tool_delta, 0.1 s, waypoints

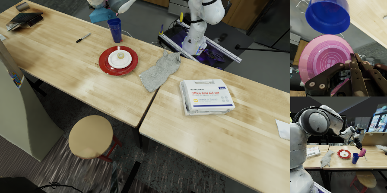R -260 505 884, -11 70 70, -98 5 -21, 4. Camera 724, 0 88 48, 100 -1 0

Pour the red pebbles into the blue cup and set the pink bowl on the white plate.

R495509501501522495496
